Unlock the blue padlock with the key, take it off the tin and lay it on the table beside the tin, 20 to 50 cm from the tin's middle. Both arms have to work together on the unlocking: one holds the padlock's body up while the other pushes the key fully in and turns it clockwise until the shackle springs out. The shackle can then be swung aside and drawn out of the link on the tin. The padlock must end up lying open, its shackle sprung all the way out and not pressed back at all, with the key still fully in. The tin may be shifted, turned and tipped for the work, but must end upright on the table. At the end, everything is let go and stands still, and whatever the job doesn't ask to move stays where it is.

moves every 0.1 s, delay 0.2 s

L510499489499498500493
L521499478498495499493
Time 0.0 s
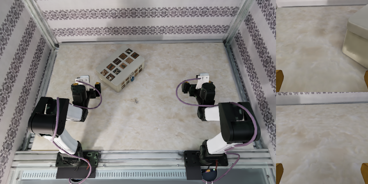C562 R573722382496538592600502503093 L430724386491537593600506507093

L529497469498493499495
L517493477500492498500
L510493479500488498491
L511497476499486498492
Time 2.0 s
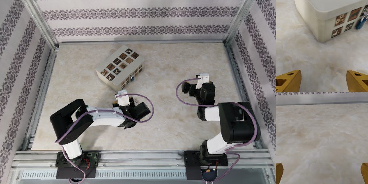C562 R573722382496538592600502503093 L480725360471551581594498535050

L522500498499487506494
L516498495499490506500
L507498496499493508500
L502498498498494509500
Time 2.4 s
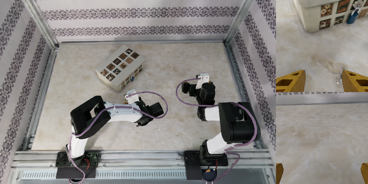C562 R573722382496538592600502503093 L490727360464553576589496545040

L505499500498496509500
L505500499498497508500
L502499497498498508500
L501499496498499508500
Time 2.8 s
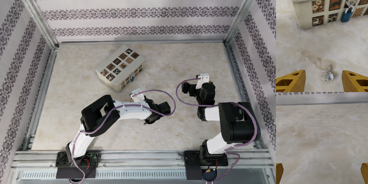C562 R573722382496538592600502503093 L495728362459553574587496550040

L500499496498499508500
L501499497498499508500
L501500497498499508500
L501500497498499508500
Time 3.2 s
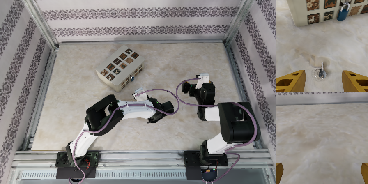C562 R573722382496538592600502503093 L498728362458554573586496551040

L497499496498500508500
L495499495498500508500
L493498495498500508500
L493498495498500508500
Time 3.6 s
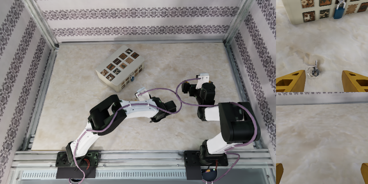C562 R573722382496538592600502503093 L500729363458554573585496552040

L493498495498500508500
L493498495498500508500
L493498495499500508500
L493498496499500507500
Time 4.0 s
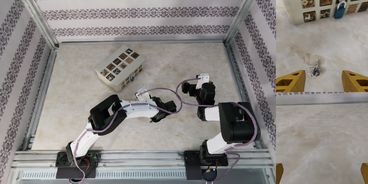C562 R573722382496538592600502503093 L500729363457554572585498552040

L494498498500500505500
L496497500500500503500
L498497501
L499497502
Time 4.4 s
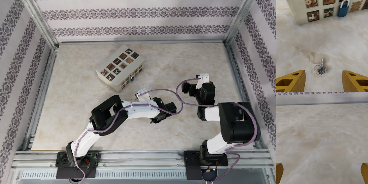C562 R573722382496538592600502503093 L499729361454553571585503552040

L500497502
L500498502
L500498502
hold
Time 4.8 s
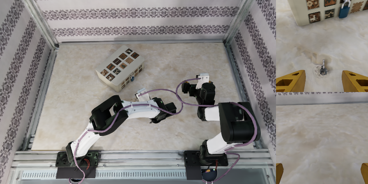C562 R573722382496538592600502503093 L498729361454553571585504552040

hold
L499506504501501500489
L497511507501501500489
L497516508500501499494
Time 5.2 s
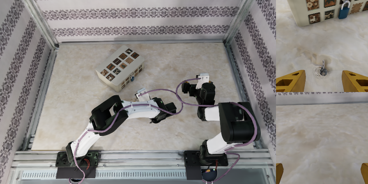C562 R573722382496538592600502503093 L498729361454552572585504552038

L497516506
L496516507500501500492
L497517507500501500492
L496518506499501500495
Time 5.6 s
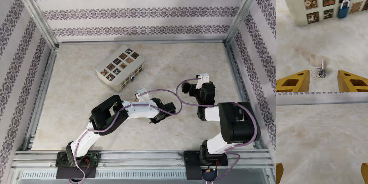C562 R573722382496538592600502503093 L498730362455552573586503551028

L496518507
L496518507
L496518506
L497516504
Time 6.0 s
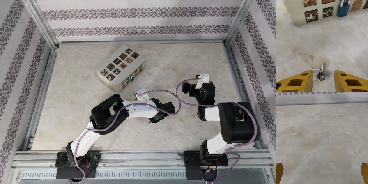C562 R573722382496538592600502503093 L498732364455552573586503551022

L497514503
L497512503
L497511502
L496511502
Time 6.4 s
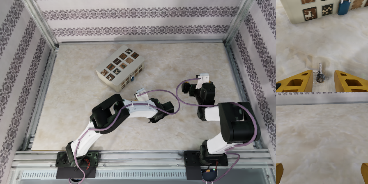C562 R573722382496538592600502503093 L498734365455552573586503551022

L496510502
L497509502
L499505501
L501502500
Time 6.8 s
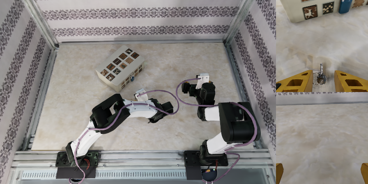C562 R573722382496538592600502503093 L497736365455552573586503551022

hold
hold
hold
hold
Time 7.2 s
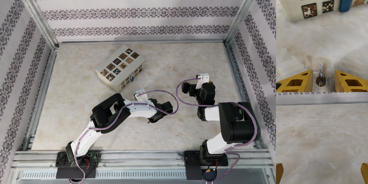C562 R573722382496538592600502503093 L497737365455552573586503551022

L499503499500498500500
L498506499500497500500
L498509499500497500500
L499508499500497499500
L500505499500497498500
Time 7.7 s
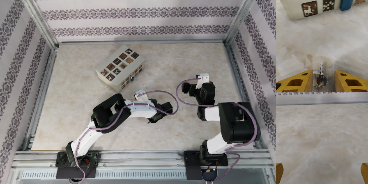C562 R573722382496538592600502503093 L497738365455552573586504551022

L500505499500497499500
L501505499
L501505499
L501505498498498498500
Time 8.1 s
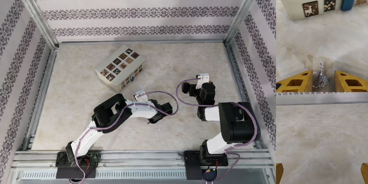C562 R573722382496538592600502503093 L496738366454550573586504551022

L501505497498498498500
L500505498498498498500
L500505498498499498500
L500505498497499498500
